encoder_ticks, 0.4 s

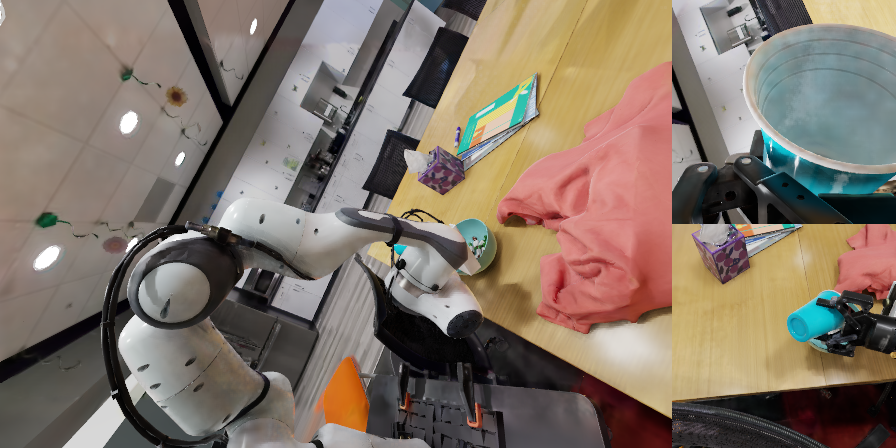R joints -43 33 14 -142 113 103 115, 533 -25 165, 83 56 -7, -28 31 -91, 80. Camera 80 -564 568, 56 80 -22, 24 -42 -88
1556,2424,2205,432,3333,3221,3357,80

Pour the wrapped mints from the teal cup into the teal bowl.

1554,2427,2208,435,3333,3231,3356,81
